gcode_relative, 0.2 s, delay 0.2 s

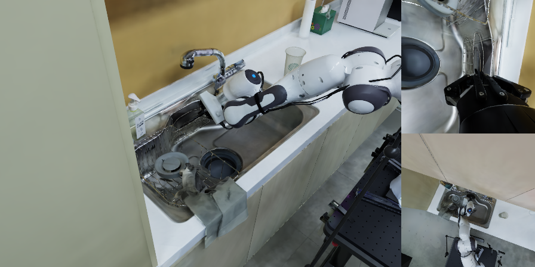R 807 279 280, 62 14 -77, 78 -3 62, 9. Camera 46 1047 1169, 52 -52 -68, -71 -71 0

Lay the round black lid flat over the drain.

G91 G1 X-23.5 Y-4.8 Z21.4 A-1.2 B0.9 C5.4 S0.4
